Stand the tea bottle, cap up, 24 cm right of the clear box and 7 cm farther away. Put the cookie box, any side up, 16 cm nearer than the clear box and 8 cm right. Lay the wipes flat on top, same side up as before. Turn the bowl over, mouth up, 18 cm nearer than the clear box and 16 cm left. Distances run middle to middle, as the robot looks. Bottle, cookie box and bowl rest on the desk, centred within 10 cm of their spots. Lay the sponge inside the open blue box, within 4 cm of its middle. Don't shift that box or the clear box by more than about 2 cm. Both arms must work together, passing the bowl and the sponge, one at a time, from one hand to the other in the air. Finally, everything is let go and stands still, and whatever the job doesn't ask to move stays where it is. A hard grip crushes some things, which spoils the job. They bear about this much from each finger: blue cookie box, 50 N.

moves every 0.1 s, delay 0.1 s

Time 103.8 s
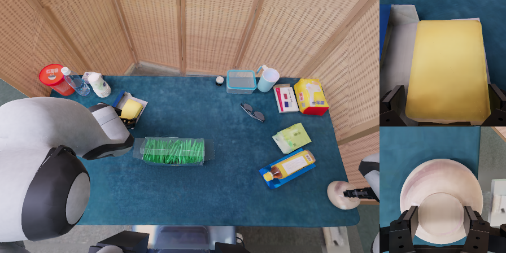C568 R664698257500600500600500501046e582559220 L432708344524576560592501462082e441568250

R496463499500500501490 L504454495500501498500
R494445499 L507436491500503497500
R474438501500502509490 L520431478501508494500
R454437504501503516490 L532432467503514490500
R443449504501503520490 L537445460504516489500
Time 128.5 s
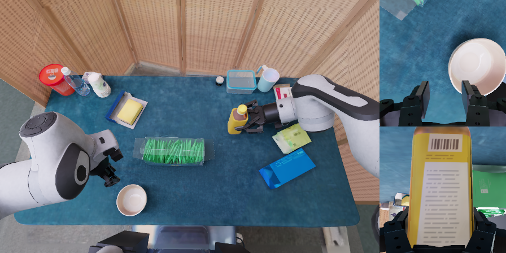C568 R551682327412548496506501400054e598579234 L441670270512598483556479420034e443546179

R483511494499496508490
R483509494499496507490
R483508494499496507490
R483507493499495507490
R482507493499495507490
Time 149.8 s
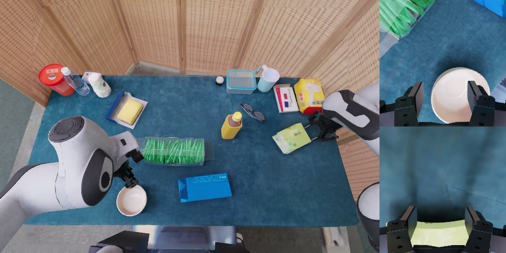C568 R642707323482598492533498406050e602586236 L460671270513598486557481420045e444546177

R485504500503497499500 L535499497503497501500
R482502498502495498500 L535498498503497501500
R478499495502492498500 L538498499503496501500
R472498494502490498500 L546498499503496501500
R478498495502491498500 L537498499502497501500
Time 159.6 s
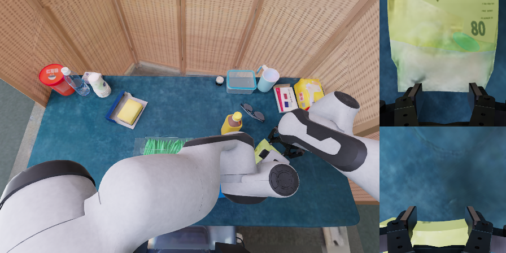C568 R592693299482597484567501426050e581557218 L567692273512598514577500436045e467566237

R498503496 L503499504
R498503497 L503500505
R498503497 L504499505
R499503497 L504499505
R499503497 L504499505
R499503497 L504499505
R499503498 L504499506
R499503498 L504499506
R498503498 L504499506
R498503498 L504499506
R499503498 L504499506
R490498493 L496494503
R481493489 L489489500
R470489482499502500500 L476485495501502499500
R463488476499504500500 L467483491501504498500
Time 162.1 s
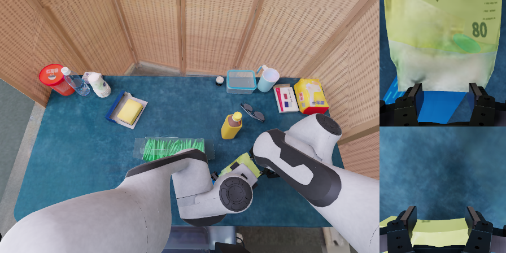C568 R566689280476596487550500413050e563548203 L535690260512599508561499421045e452551219

R464501480501511497500 L469490498504509495500
R461500481501511497500 L467490499504510495500
R465500485502510497500 L472490502505509496500
R462500487502510497500 L468490504506509496500
R459499488502511497500 L465489506507510496500
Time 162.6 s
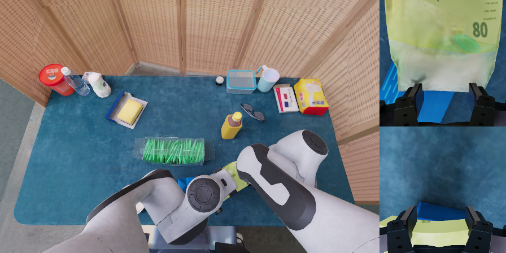C568 R554689271475596489538499408050e554546195 L521690256514599503550496414045e450547206

R463499491502510497500 L471489507507509497500
R459499492502510497500 L468488508507509497500
R456498494502511497500 L467489508506510497500
R459498496502509498500 L472490508505508497500
R466507500502507498500 L481499507503506498500
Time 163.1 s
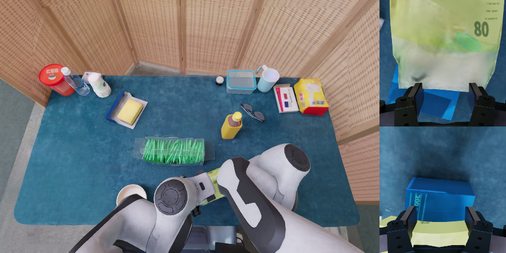C568 R542690265475596492525499403050e548545189 L505690256516599505538498408045e449546193

R474515503502505498500 L490508505502504498500
R481518507502503499500 L500512504501502498500
R484519511 L506515503
R485518514 L509517502501499497500
R485516517 L510518502
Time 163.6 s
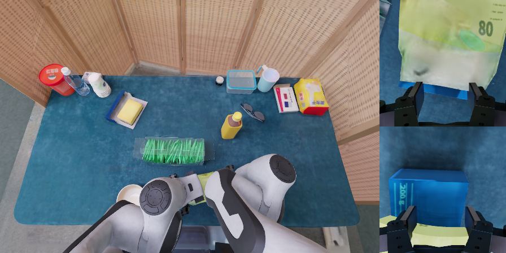C568 R539695262477597493522498402050e547545189 L500692257516598506534500406045e449546194

R484512518 L510514502
R484507518 L511510502
R492503520 L504506500
R500500522 L497502498
R510495525503500501500 L488497496
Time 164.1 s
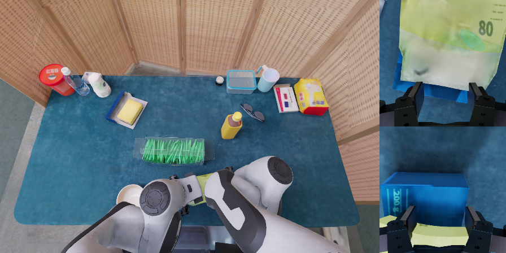C568 R539697261477597493521497402050e550546193 L500695256517598506535500406045e449546197

R520492528503499501500 L480494492
R523473531503499501500 L479475492
R521455534503499501500 L481458492
R518440537503499501500 L486443494
R516431537504498499500 L488434496
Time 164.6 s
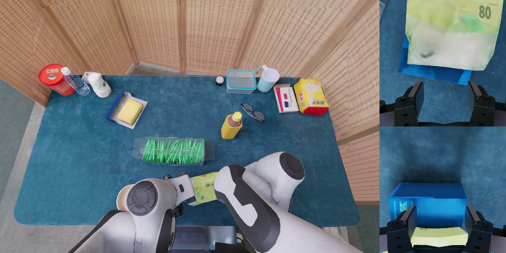C568 R545691264475596491520496402050e548545189 L496688256520598504535497406045e446547184

R513438533505498498500 L488443495
R511448528504499498500 L487456494502498502500
R508466522503499498500 L488475493501498502500
R507479519 L490490492499498502500
R506487519 L492499492498498502500
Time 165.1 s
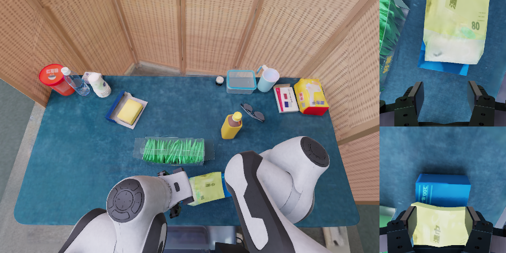C568 R547676268475597493522499402050e542546178 L494671257520598509533501406045e441552159

R505490519 L495503492497498502500
R505490519 L496504492497498502500
R503491518 L497504493497498502500
R500495514 L498503494498498501500
R498499508 L499502496
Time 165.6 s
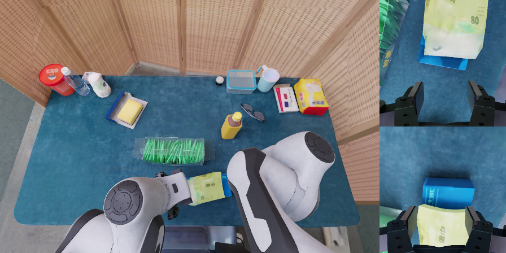C568 R549673272477597495522500402050e542546178 L492672255519598507534500406045e440553157

R497502503 L500502498
R497503500
R498502499
R498500499
hold
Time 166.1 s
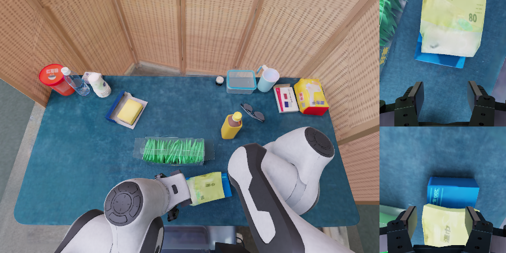C568 R549674273476597494522499402050e544545180 L492672255518598507535500406045e439553157

hold
hold
hold
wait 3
L501499502
L501499502
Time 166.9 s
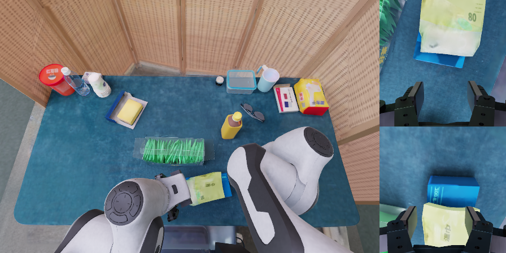C568 R548674273476597494522500402050e544545180 L492672254518598506535499406045e439552158

L501499502
L501499502
R500502499 L501499502
R500502498
R500502498
R500502499
hold
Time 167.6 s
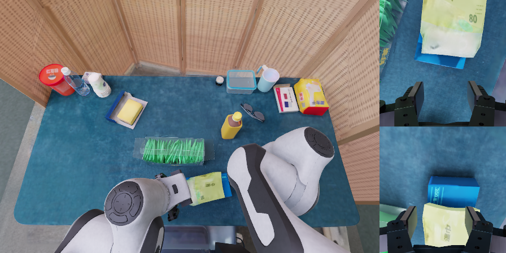C568 R548674273476597494522500402050e544545179 L492672255518598507535500406045e439552158

hold
hold
hold
hold
hold
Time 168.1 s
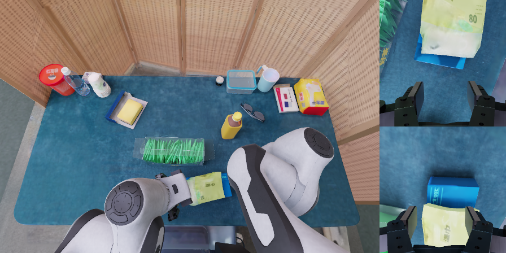C568 R548674273476597494522500402050e544545179 L492672255518598507535500406045e439552158

hold
hold
hold
hold
hold
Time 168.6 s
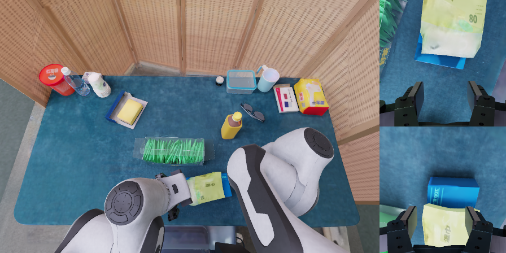C568 R549674273476597495522500402050e544545179 L492672255518598507535500406045e439552158

hold
hold
hold
hold
hold
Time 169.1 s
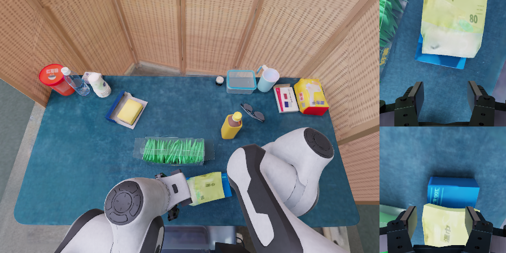C568 R549674273476597495522500402050e544545179 L492672255518598507535500406045e439552158

done
